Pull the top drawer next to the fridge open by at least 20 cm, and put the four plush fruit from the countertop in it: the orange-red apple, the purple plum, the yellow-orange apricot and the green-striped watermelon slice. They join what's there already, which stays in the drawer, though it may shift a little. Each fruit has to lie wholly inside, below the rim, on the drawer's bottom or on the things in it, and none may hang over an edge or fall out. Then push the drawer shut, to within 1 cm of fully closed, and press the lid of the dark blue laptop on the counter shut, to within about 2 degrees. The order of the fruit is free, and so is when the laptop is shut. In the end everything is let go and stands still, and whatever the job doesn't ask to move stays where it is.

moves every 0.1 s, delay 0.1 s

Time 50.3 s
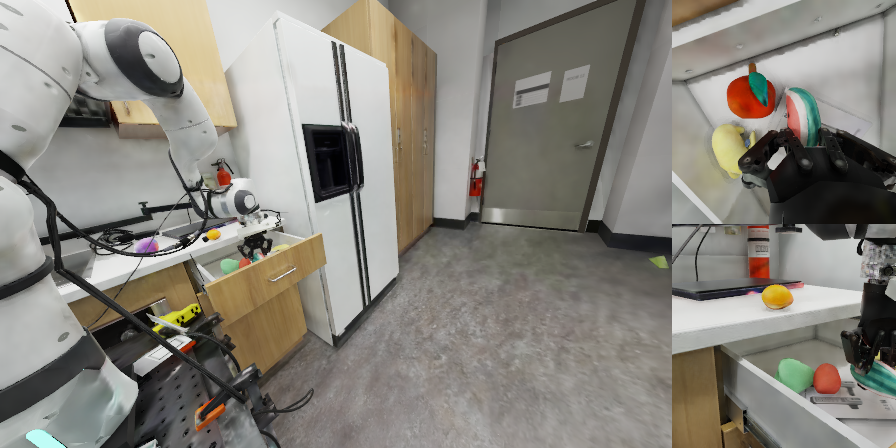C517 R405595440497600497414496448038e405447360

R502518510503500496490
R502518510503500496490
R501518510503501497490
R501518510503501497490
R501515510503501497490
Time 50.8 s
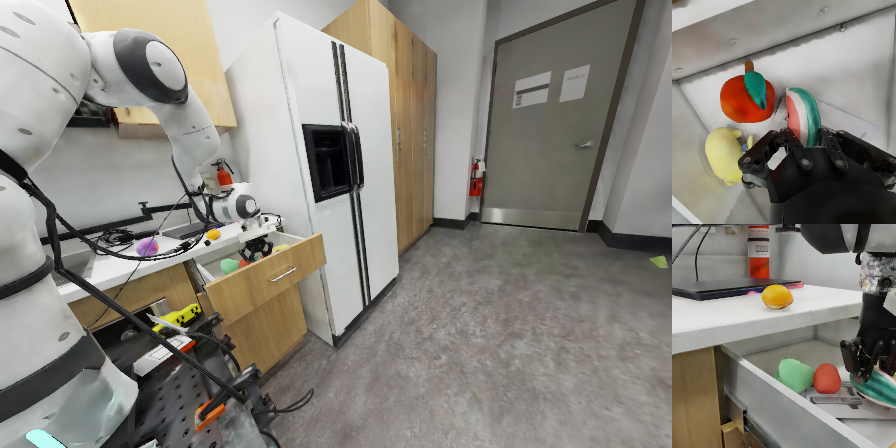C517 R404599440497600498414496449038e405449361

R502512510503500497490
R502509510502500497490
R502508510502500497533
R502508509502500497533
R501508508502500497533
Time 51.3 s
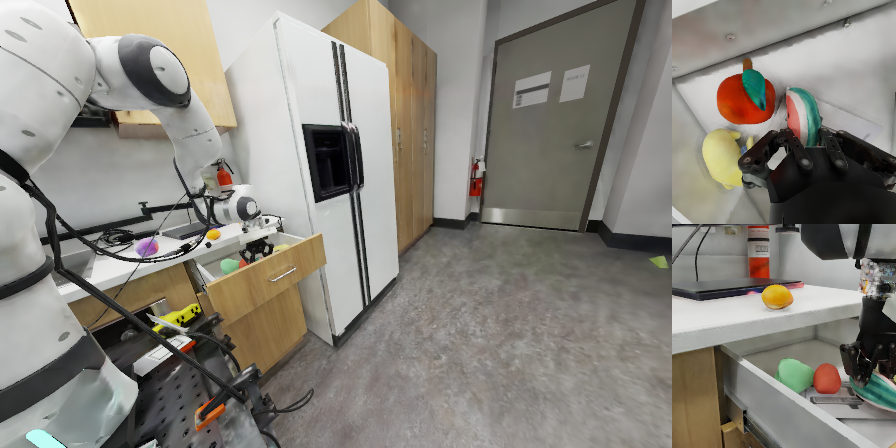C517 R405600441497600498414497449046e405450362

R501508507502500497526
R500506505502500498517
R500503503501500499508
hold
R502499500
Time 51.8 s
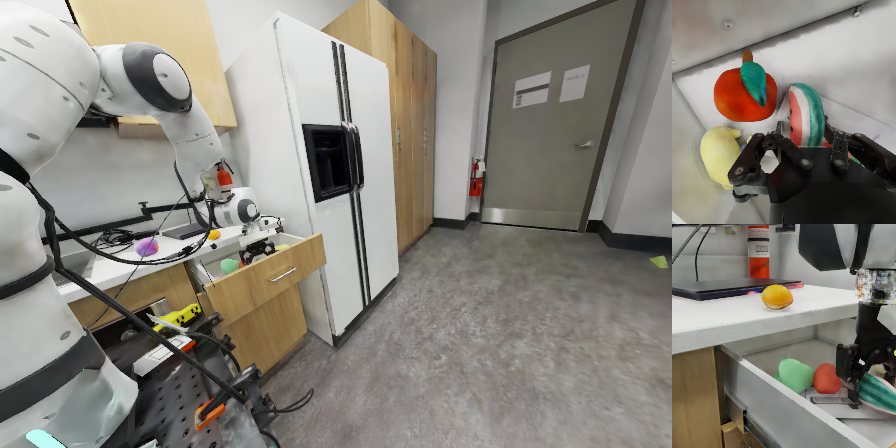C517 R405602443500600500414500448072e404452364

R501498500
hold
hold
R500499498
R500499498
R500499498
R500499498
R500499498
R500499498
R500499498
R500499498
R500499498
R500499498
R500499498
R500499498
R499499498
R499499499
R499498499
R499498500
R499498500
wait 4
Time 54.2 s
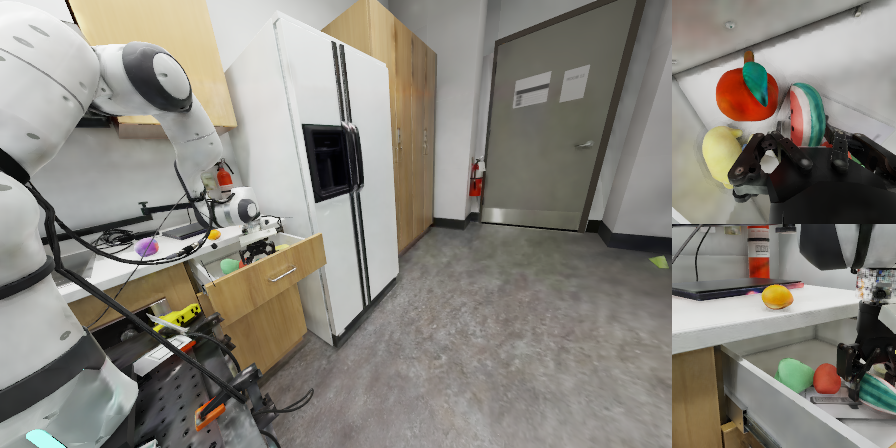C517 R405602443500600500414500449072e405451363

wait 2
R496481500504498504500
R492462500508496507500
R485446499513493511500
R480437496515492514500
R475439493517490516500
R473445492518490516500
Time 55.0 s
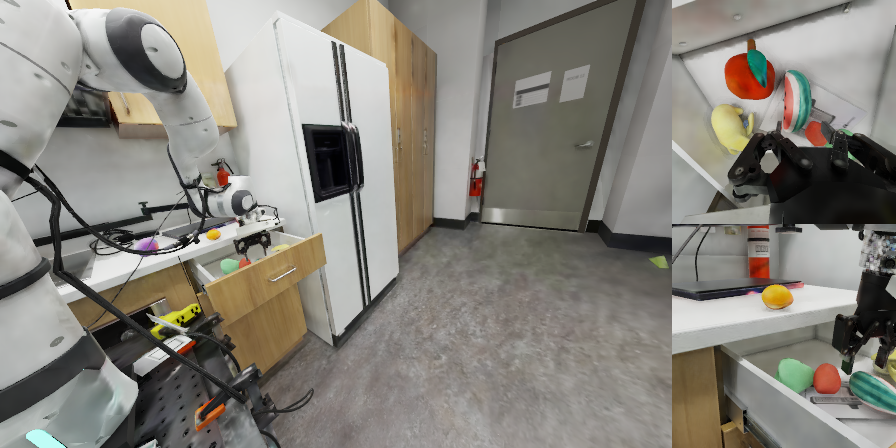C517 R398585444485598514419496441072e412443353

R472452492518490516505
R471457493518490516505
R469459496519490516507
R468459499519491517500
R462458503520491518500
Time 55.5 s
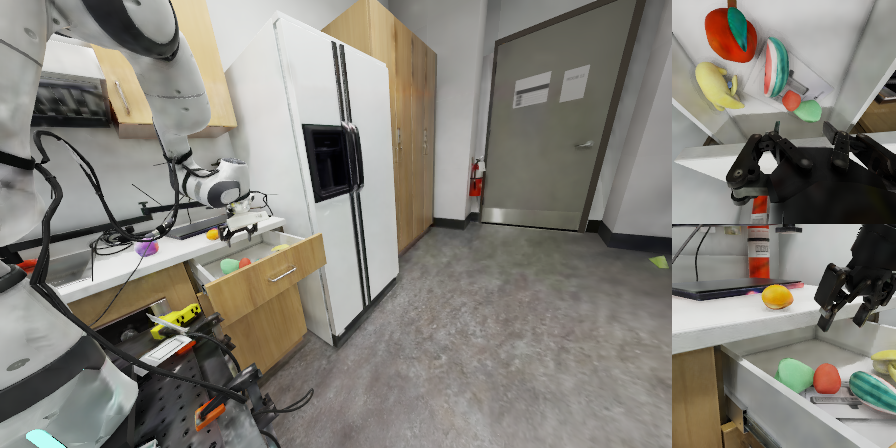C517 R387568441465589529429495430079e423437339

R457457507521491520500
R451454510520492520500
R448451511519494521500
R462463513514497516500
R479475513509499512500
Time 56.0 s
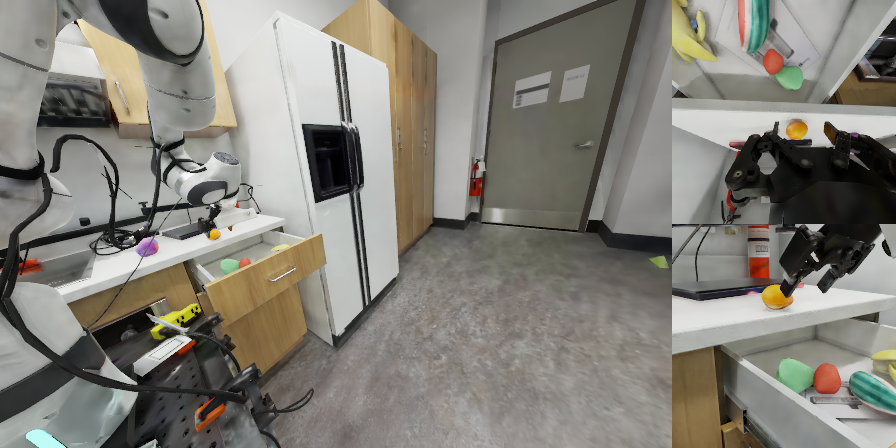C517 R369552438444573540441499420080e439441328

R493486513505501508500
R499491513504502506500
R501492513503502504500
R501492513503502504500
R501493511502502503500
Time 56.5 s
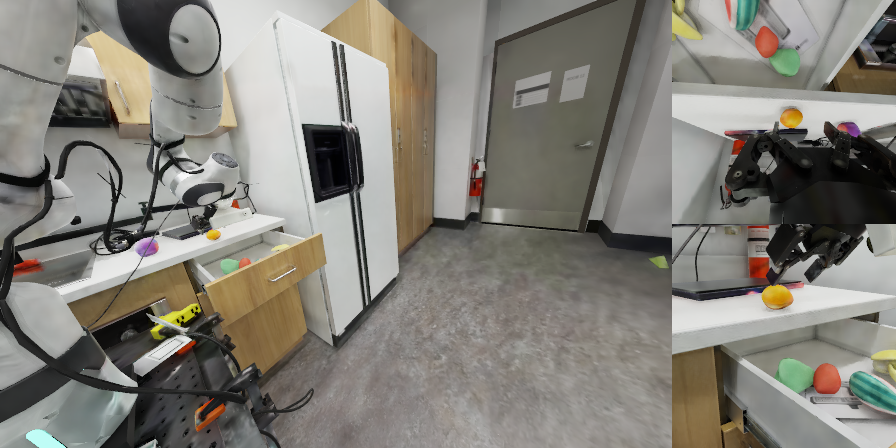C517 R367550439441569542441499419080e444445327

R502495510502501503500
R501497507
R501498504
hold
hold
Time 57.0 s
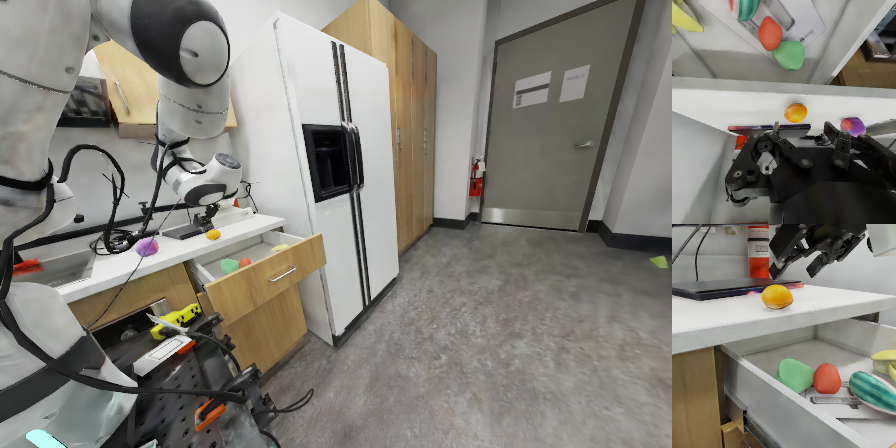C517 R367549442440566544440499420080e446448328

hold
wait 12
R494510505
R487519510
R482525516
R479527522
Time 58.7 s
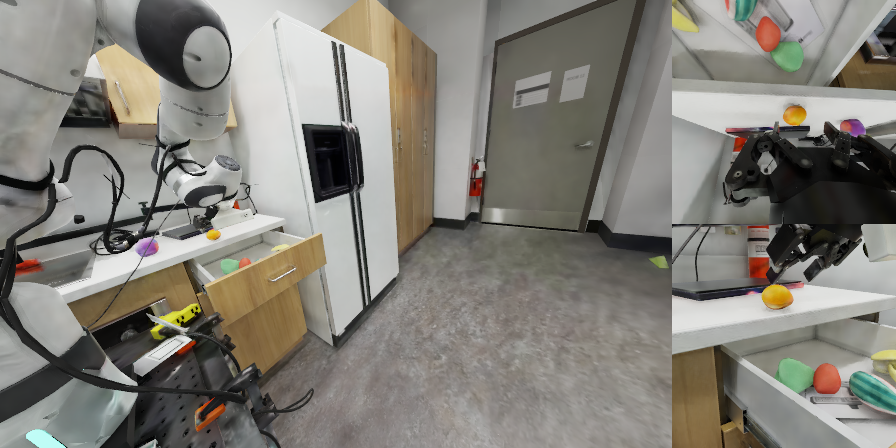C517 R366551442440567543441498419080e445448330

R480524523
R481521522
R486517519501503503500
R489515516501503503500
R493511513501503503500
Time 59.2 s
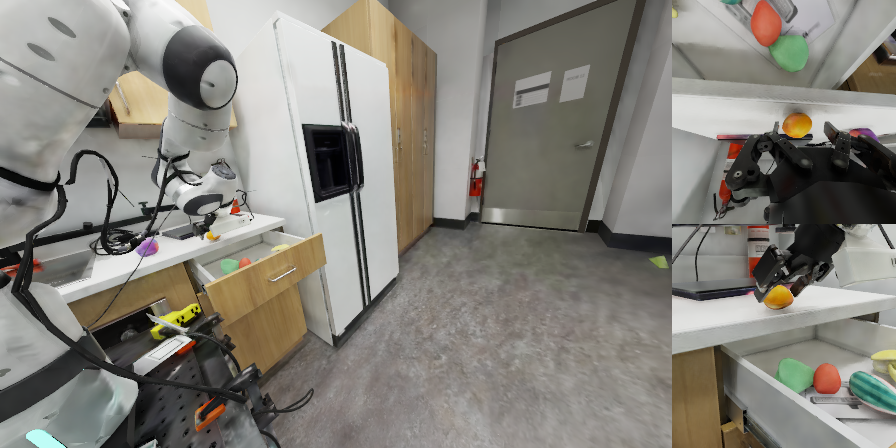C517 R359559447441569542442500419080e441451341

R496508510501503503500
R497506508500502503460
R498505507500502503460
R498505506500502503460
R497506505500502503460
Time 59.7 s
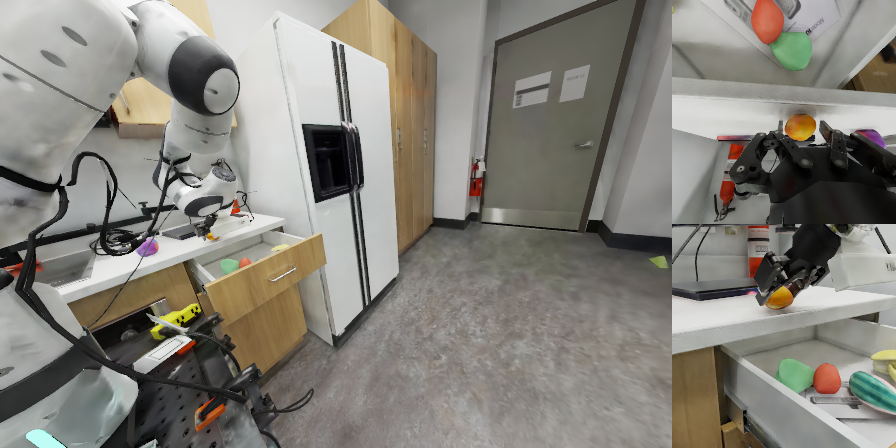C517 R359560448441569543441500419062e441453343

R497505504500502503460
R497504503501502502460
R498502502501501501460
R499501501500500500460
R500500500500499500460
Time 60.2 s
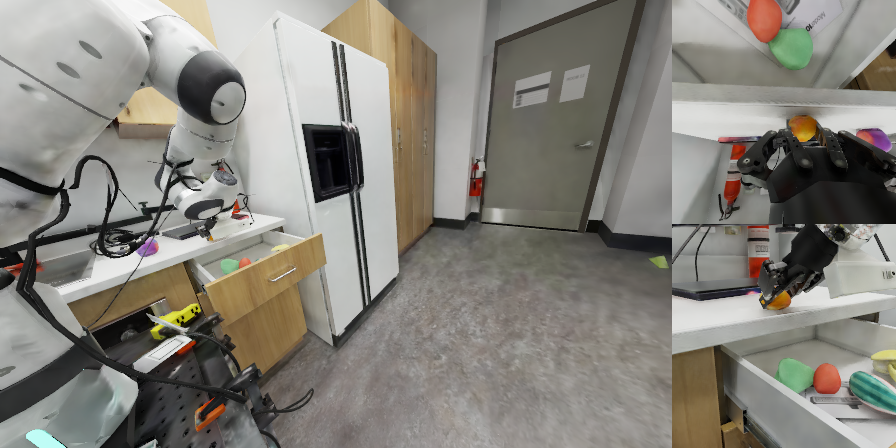C517 R358561450440567544439498420042e442456344

hold
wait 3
R509491492
R518482486
R522479483499500499490
R521480479498501498490
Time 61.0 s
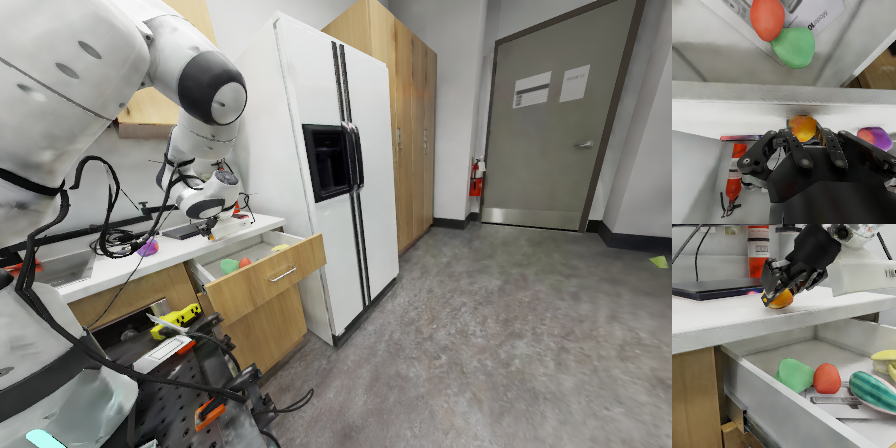C517 R360558450440566545439498421042e443455342

R517485477497501496490
R511489477496500496490
R507491479496500496490
R507491481495501496490
R508491481495502497490
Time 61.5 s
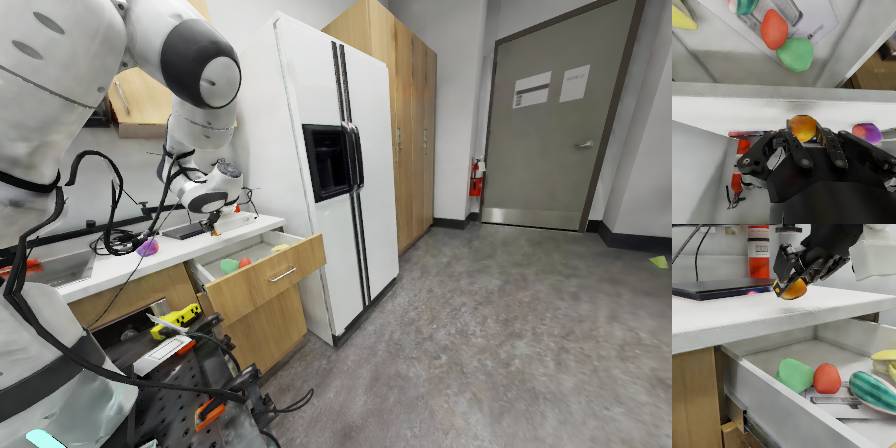C517 R365555447441567545438499421042e445451336

R508492482495502497490
R507493482495502497490
R505495484496501498490
R503496486496501498490
R502497487496501499490
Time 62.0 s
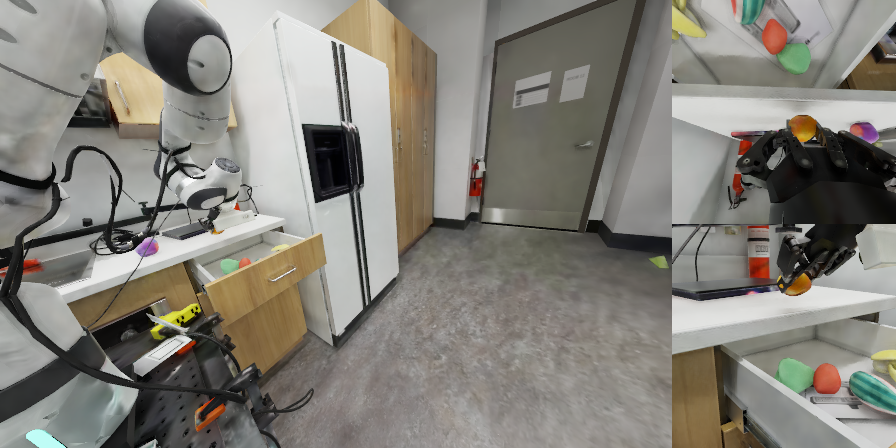C517 R367553445443569545438499422042e444448333

R501497488496501499490
R501497488497501499490
R501497488497501499490
R502498490497501498490
R502499493
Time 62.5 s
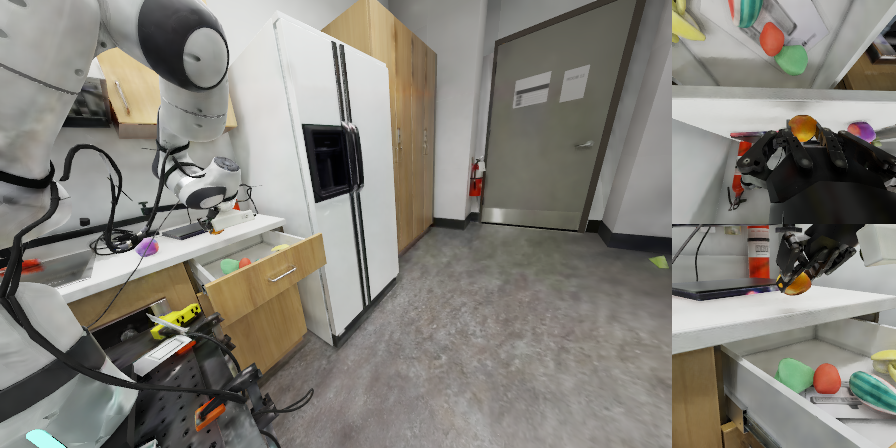C517 R367553443443570544437498422042e443446332

R501499497
hold
hold
hold
R499500502
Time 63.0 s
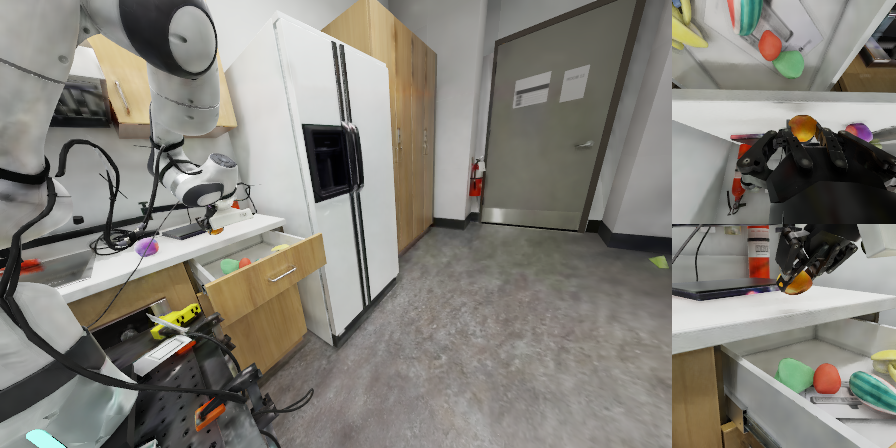C517 R368552442445572543437498423042e441444331

R499500502
R499500502
R499500502
R499500502
R499500502
R499500502
R499500502
R499500502
R499500502
R499500502
R500500502
R500500502
R501500502
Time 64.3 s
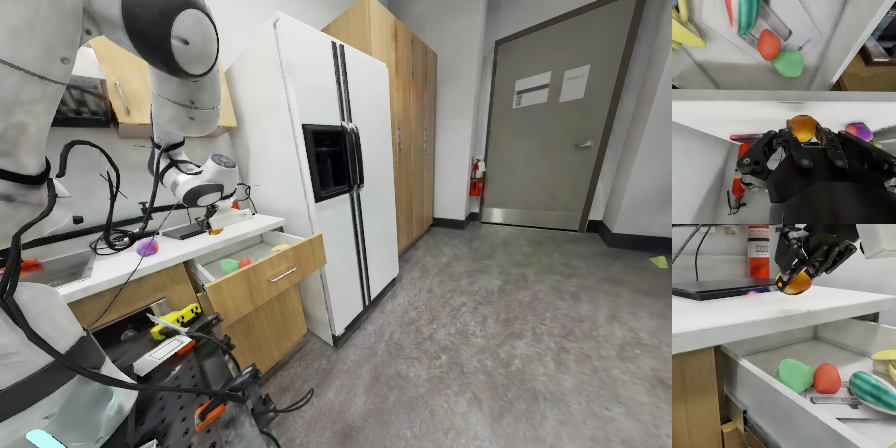C517 R367552442444571543437497423042e441444331

hold
hold
hold
hold
R512503491497502497490
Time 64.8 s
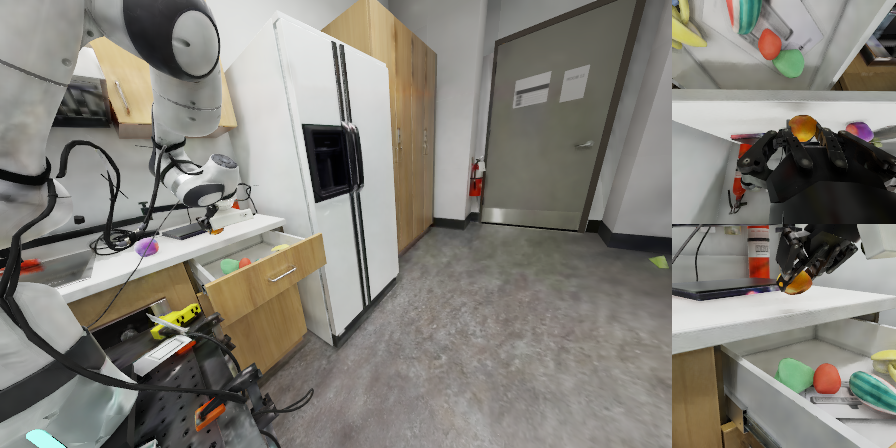C517 R368552442444571543437497423042e441444330

R524505482494505495490
R526505480493506494490
R531514472490509491490
R531522467487511489490
R527524467486511488490
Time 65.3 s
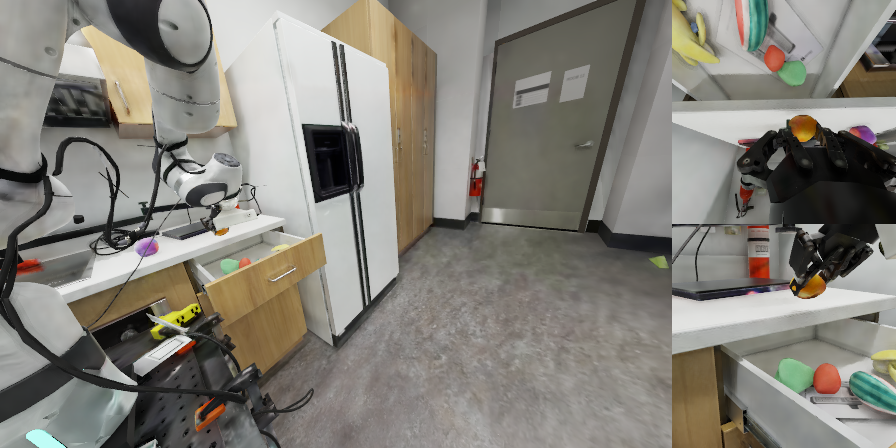C517 R375555439449575543432495427042e438441329

R525533470484512486490
R524539473483513485490
R518534479486512486490
R514534485486512486490
R513534491487514485490
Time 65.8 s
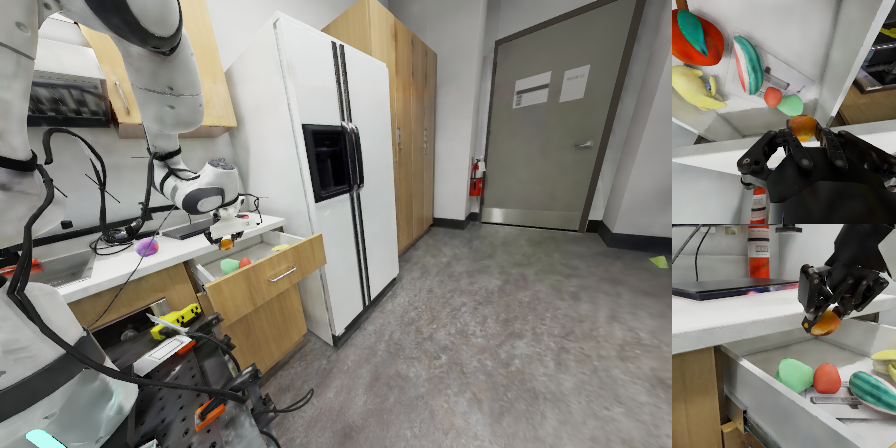C517 R381570431462587533424491436042e425436335

R511527496490513487490
R507527501491513487490
R505529503490514487490
R504528503491513489490
R501529503492512490490
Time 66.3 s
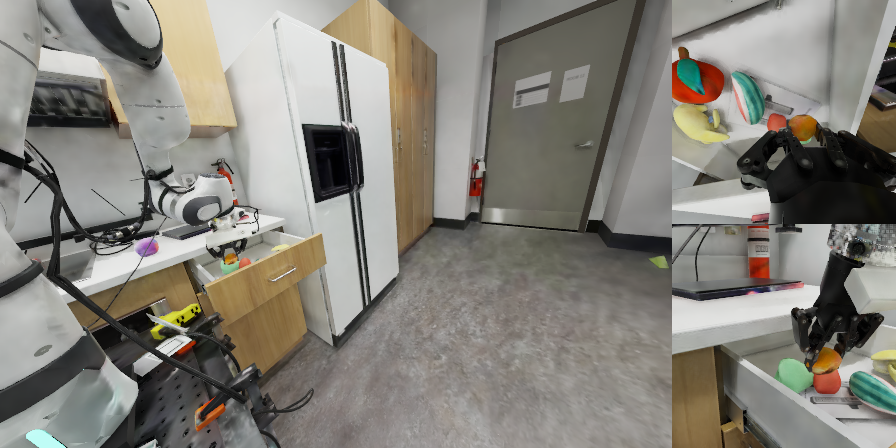C517 R383585429480595523415495448042e407436347

R500529502492511492490
R500530501492509494490
R502525500494507496490
R503523500495506497490
R503520499495505498490
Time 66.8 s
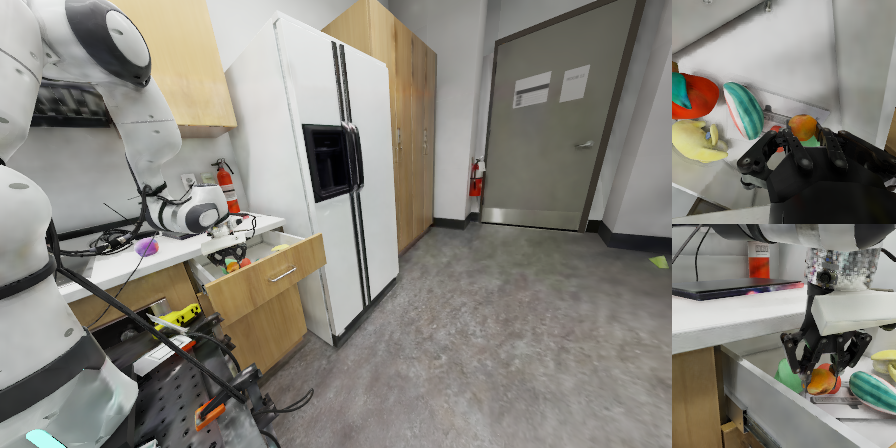C517 R382593431490598518411499455042e394440354

R502518498495505498490
R501516498496505498490
R500514498496504498490
R499513497497504499490
R500512497497504499490
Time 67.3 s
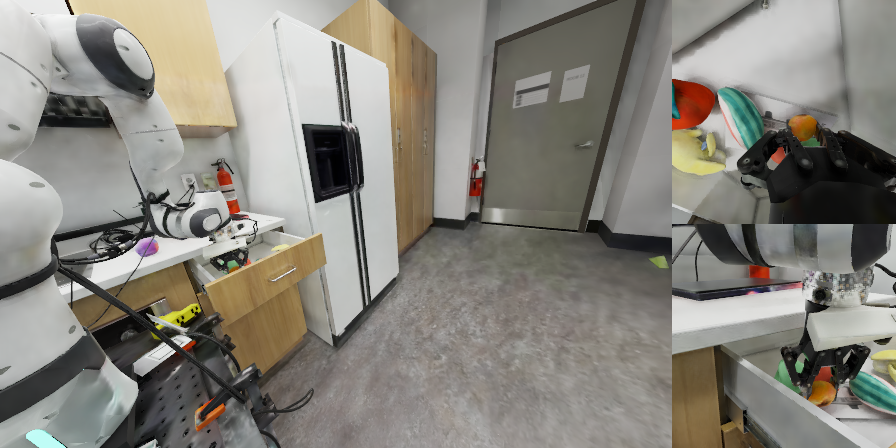C517 R382598431493599516409500458042e391443358

R501512497497504499490
R501510497497504499490
R501508496497503500490
R501507496497503500490
R501507496497503500527
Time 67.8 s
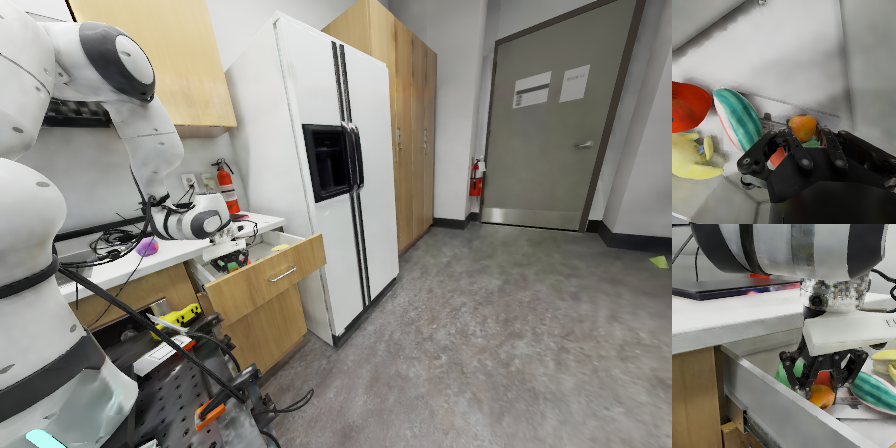C517 R382600431494599515409501459042e389444359

R501507495498503500527
R501507495498502500527
R501506496498502500520
R500502498499501500511
hold
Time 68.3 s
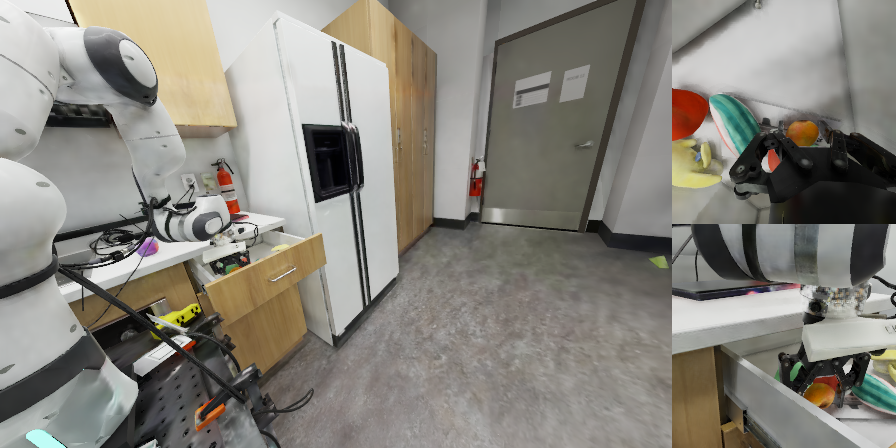C517 R382603430494599513408500461069e389445360

R500497500
R500497499
R500497499
R500497499
R500497499
R500497499
R500497499
R500497499
R500497499
R500498499
R500499498
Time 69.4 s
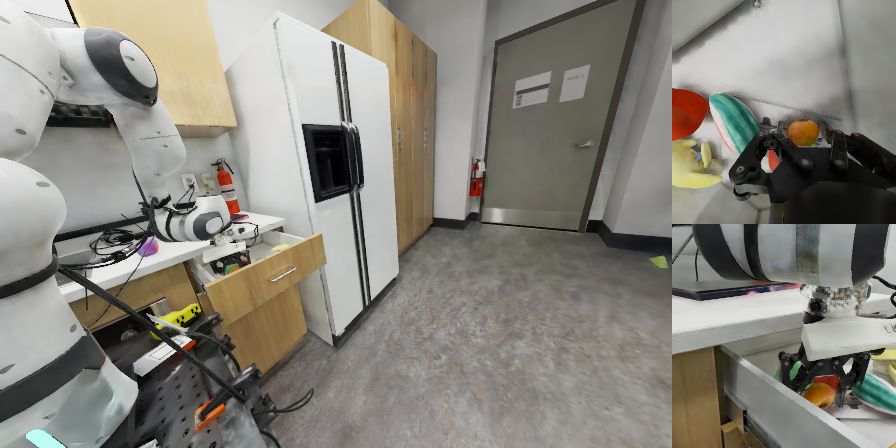C517 R382602431494599513408500461069e389446360

R500500498
R500500498
R500500498
R500500498
R500500498
R500500498
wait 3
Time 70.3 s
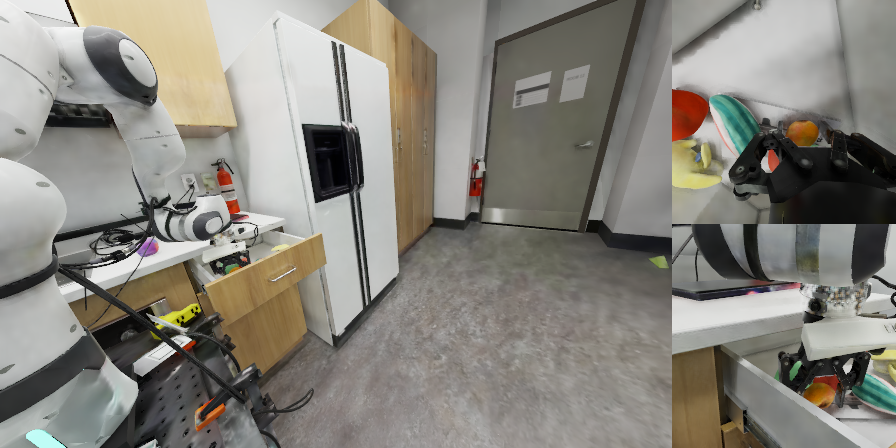C517 R382602430494599512408500461069e389445359

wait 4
R500482500
R499463499
R497443496
R494428492
R487423485499498500500
R481424478499496499500
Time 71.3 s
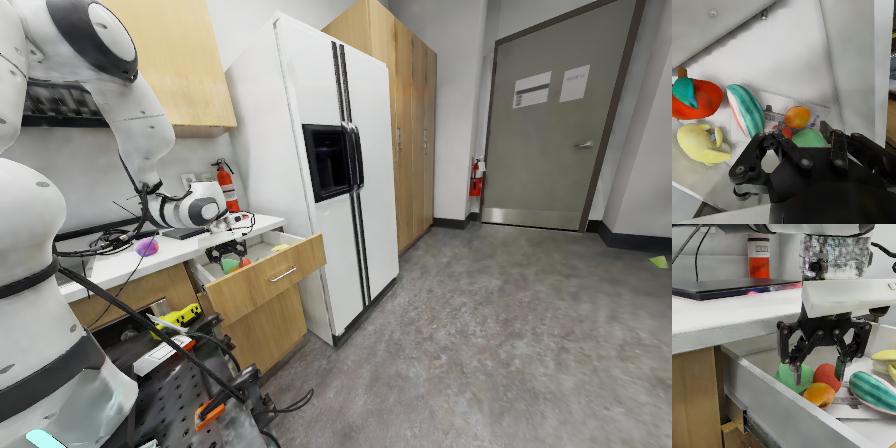C517 R381584431493599513409499459069e389435348

R472430472500495499500
R465435468500494499500
R460441466500493500508
R456443466500492500508
R453446468500491500511
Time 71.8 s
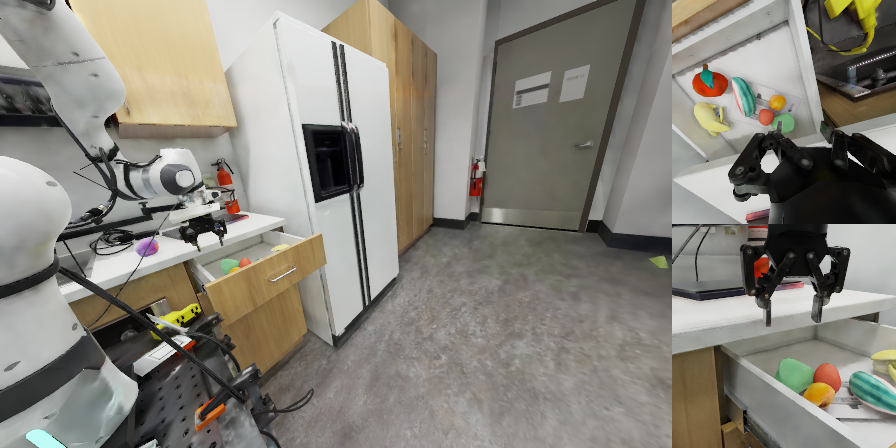C517 R370562422493599512412500452074e387423327

R450448469500491500500
R447450472500490500508
R444453474500490500500
R447461480500491500507
R449468486500493501500
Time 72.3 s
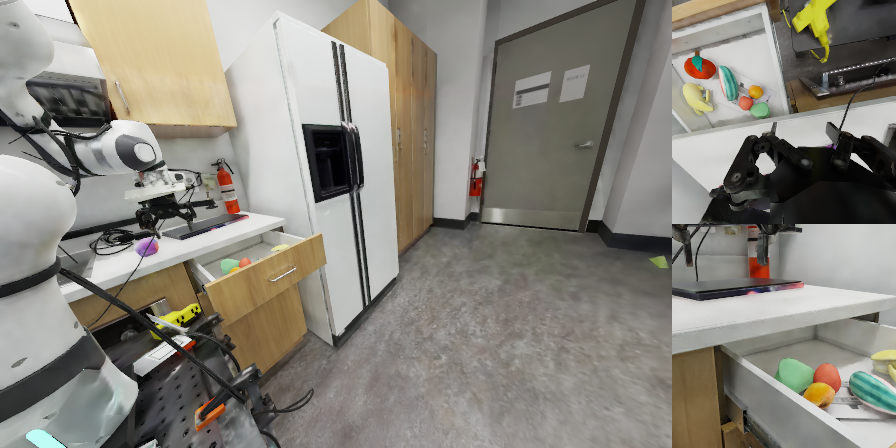C517 R350543410492599511421501439086e386419307

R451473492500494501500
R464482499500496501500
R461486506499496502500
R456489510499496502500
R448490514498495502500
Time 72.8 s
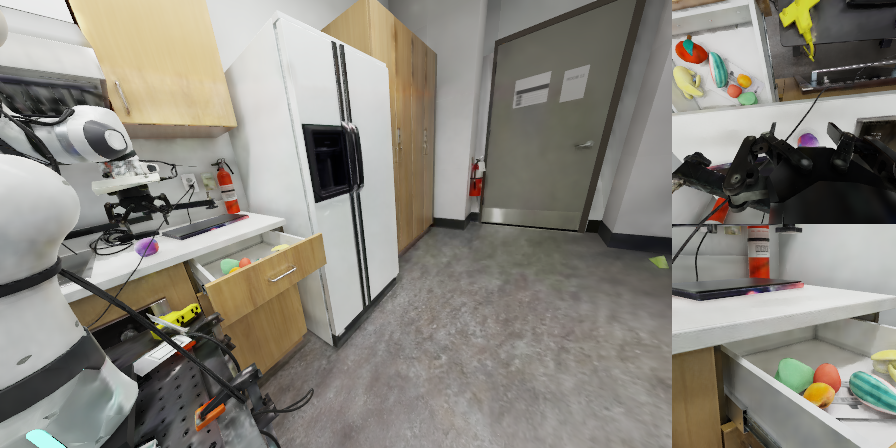C517 R339536407492599512425502434089e385418302

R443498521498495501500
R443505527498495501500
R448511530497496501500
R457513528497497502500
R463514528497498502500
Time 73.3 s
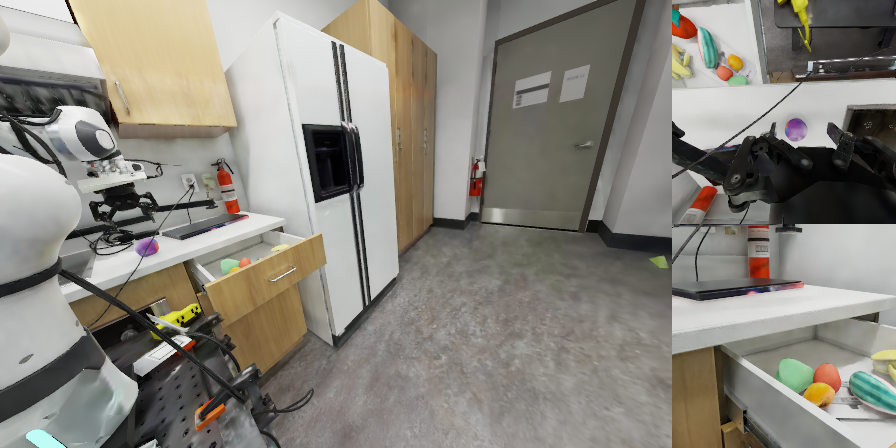C517 R324535411492599512430503429089e382419309

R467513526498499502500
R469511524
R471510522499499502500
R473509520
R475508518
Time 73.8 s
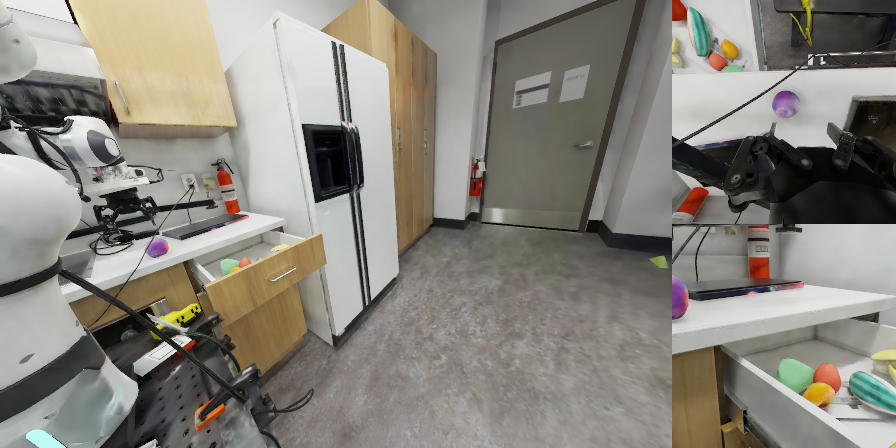C517 R318538416492599511431502428089e380421318

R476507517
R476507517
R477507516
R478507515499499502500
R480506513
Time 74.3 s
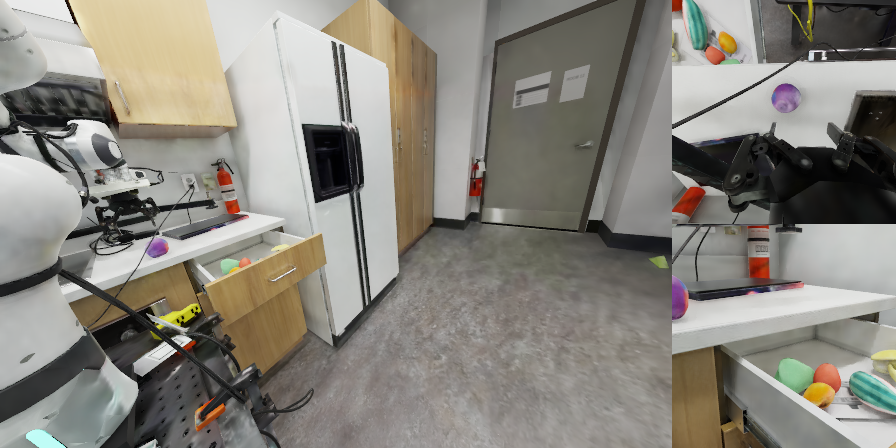C517 R315539419491599510431502427089e378422322

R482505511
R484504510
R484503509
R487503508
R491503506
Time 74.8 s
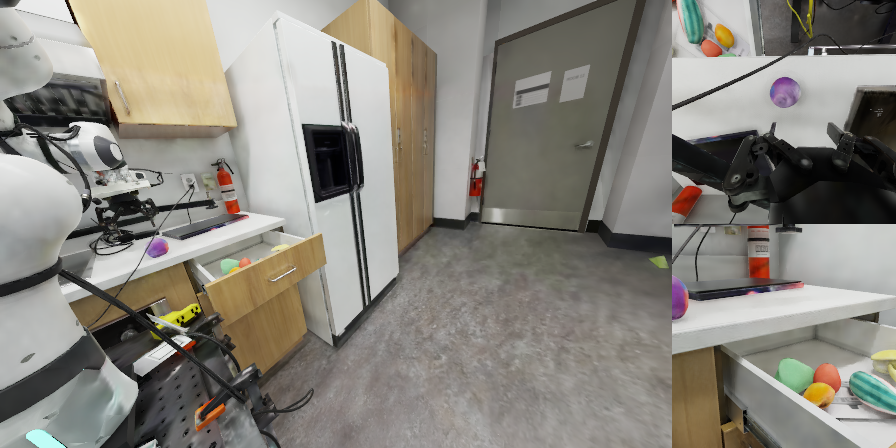C517 R311540421490599510432501426089e377424326

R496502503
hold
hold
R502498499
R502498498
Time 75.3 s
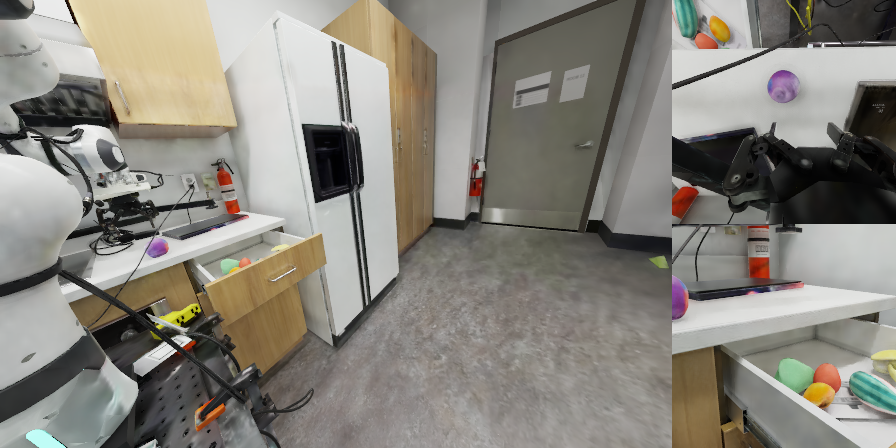C517 R310541423489599509432500427089e377425328

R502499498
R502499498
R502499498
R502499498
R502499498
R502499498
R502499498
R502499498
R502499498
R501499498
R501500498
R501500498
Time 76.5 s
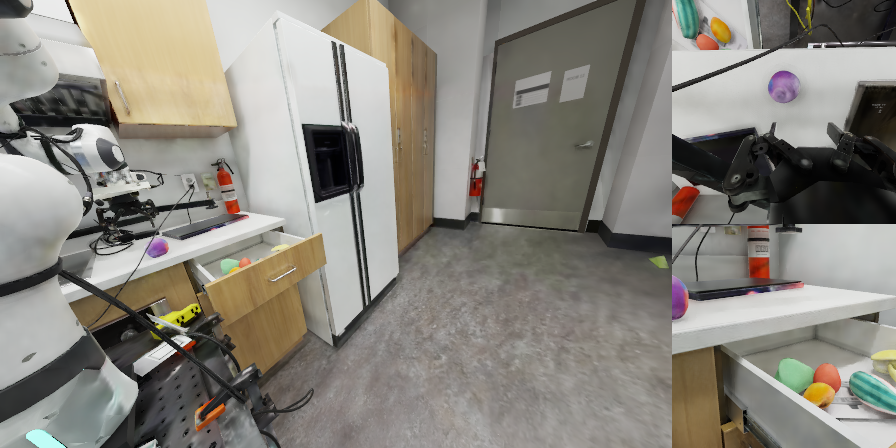C517 R310541423490599509432500427089e377424328

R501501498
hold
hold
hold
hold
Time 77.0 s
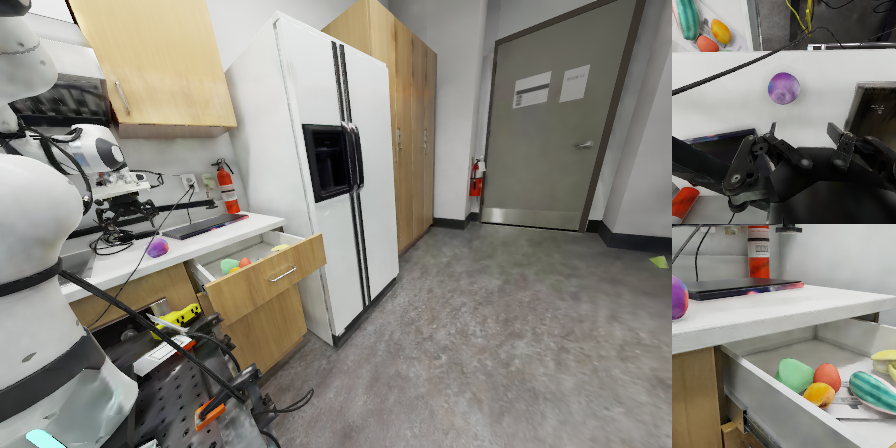C517 R310541422490599509432500427089e377424327

hold
R514500497498501495500
R528500494496501489500
R538509492494501483500
R540516493493501480500
R527515497495501484500
R514526502496501490500
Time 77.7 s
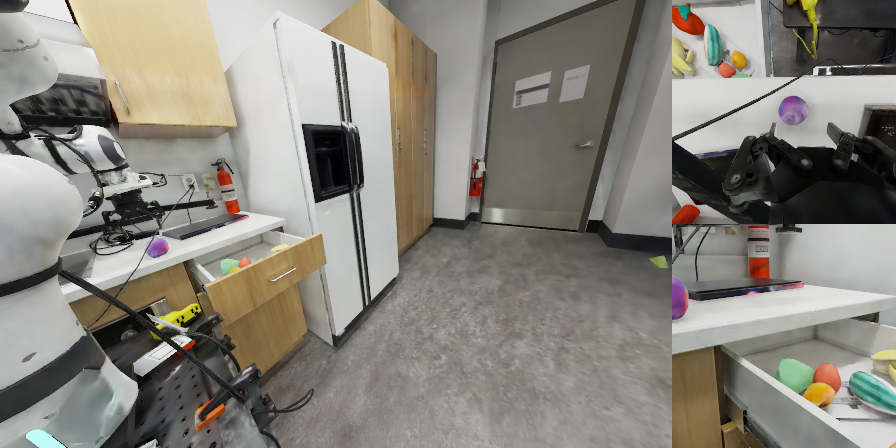C517 R324544418509600503432508427089e377424327

R505537506497500494500
R501534508498500496500
R500536509
R497535511
R496531512
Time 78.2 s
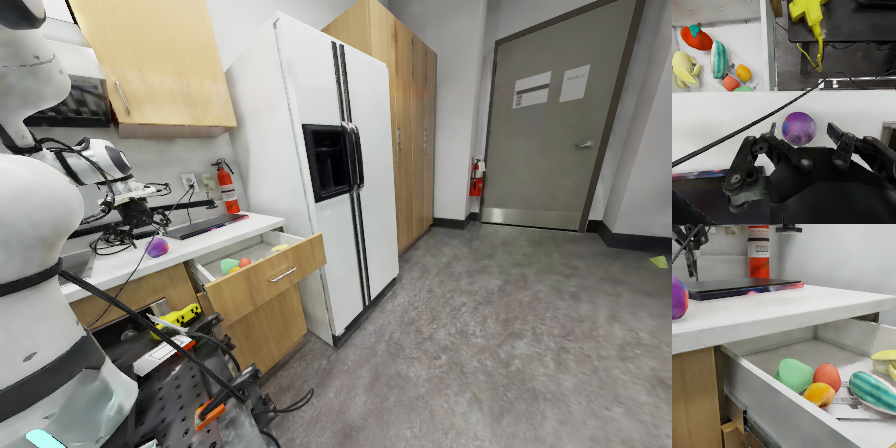C517 R327553416515599500432510427089e376426331

R495528511
R495520509
R494514509
R494509508501500501460
R494507509501500501460
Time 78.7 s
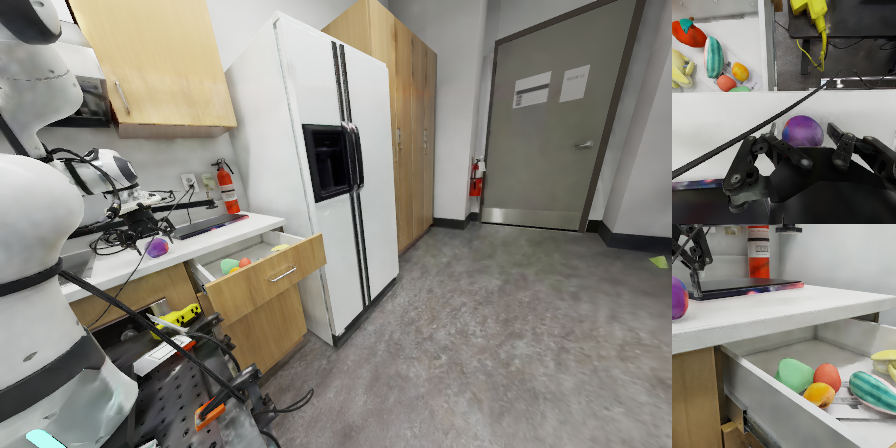C517 R328559417515599499432510427086e375428336

R494507509501500501460
R494507509501500501460
R494506508501499501460
R495505507501500501460
R497504505500500501460
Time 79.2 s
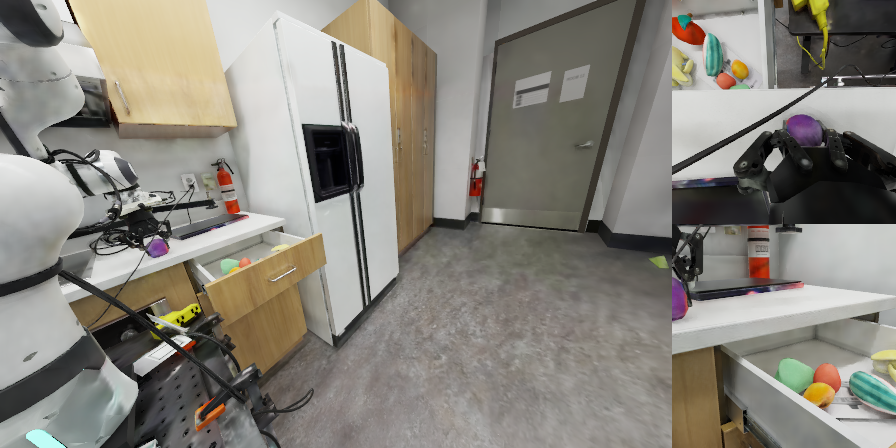C517 R327560418514599500432510427054e375429336

R498503503500500501460
R499503501500500500460
R499503500
R500503500
R500503499
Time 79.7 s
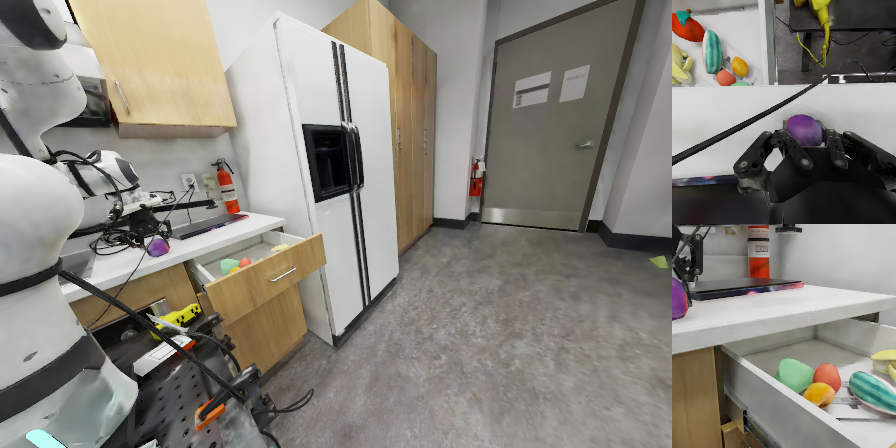C517 R326560419514599501432510427054e374429337

R500503499
R498489499
R496475499
R496460496
R497447491
R500453487
R501464484
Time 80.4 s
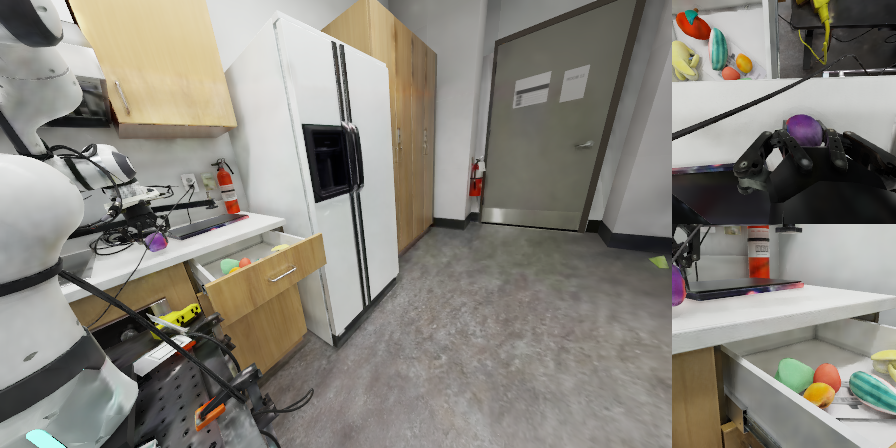C517 R324552422514599503432512428054e375428335

R503477483497499500490
R504486484496499500490
R504490484496499500490
R504490484496499500490
R504489487
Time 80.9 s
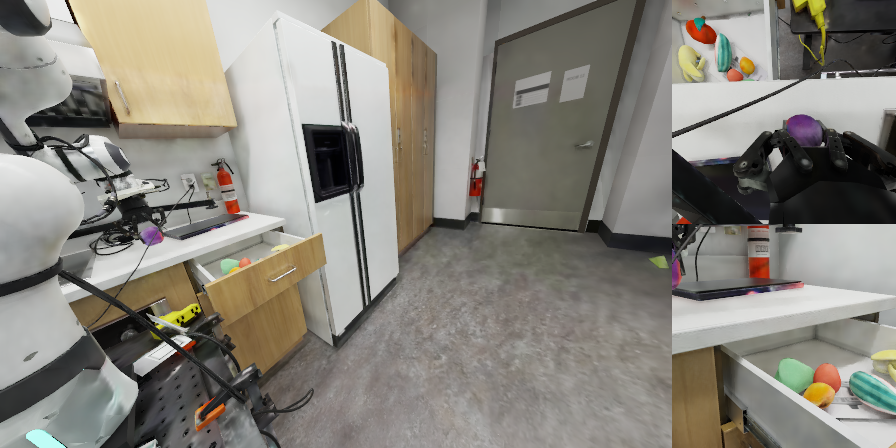C517 R324548421514599502432512428054e375427332

R504491491
R504494494
R504499496
R503502498
R502503500
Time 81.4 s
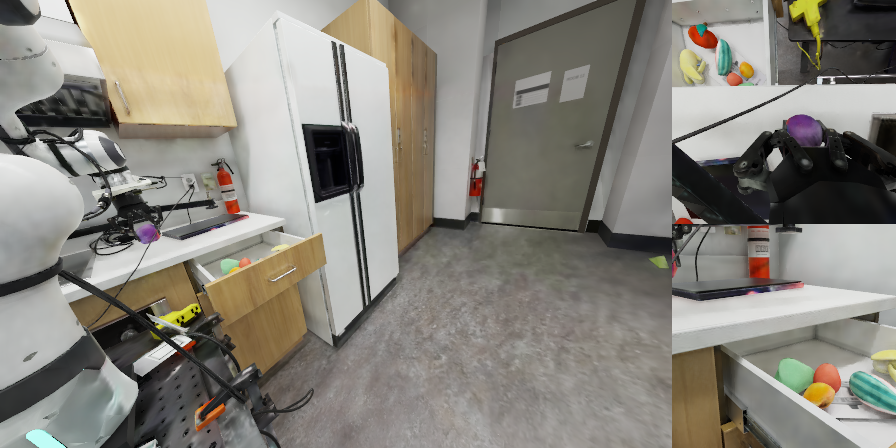C517 R324545418515599501433510427054e376425330

R500502502
R498501503
R497501503
R497501503
R498501503
R498501503
R498501503
R498501503
R498501503
R499501502
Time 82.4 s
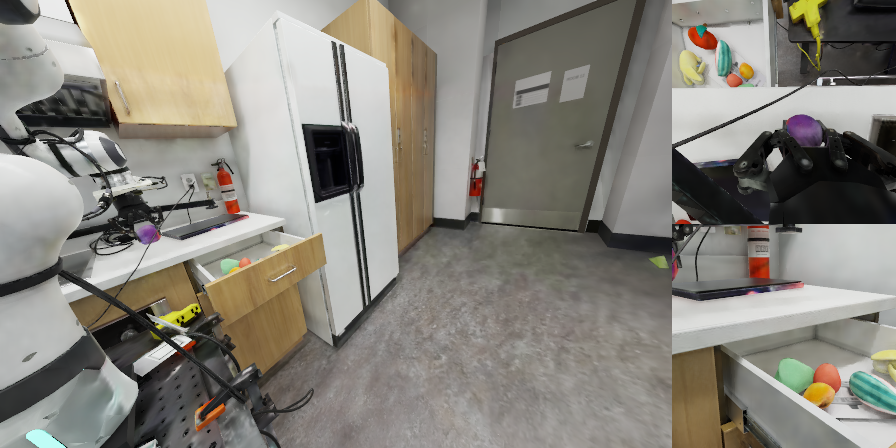C517 R325546418514599501433510427054e376425329

R499501502
R499501502
hold
R501490488
R502478476
R510472465
R521467456500501499490
R531467451
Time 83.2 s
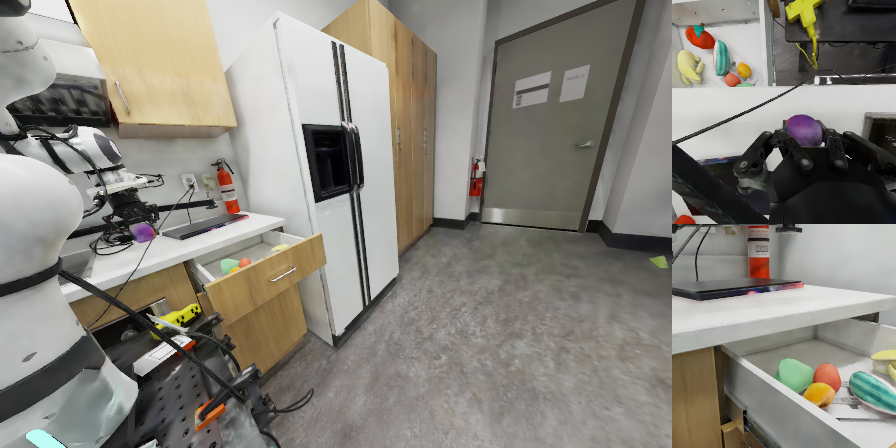C517 R324541414513599501432509427054e378423324

R542476453499502498490
R550485457
R555492461499503499490
R543496470
R542501477500503499490
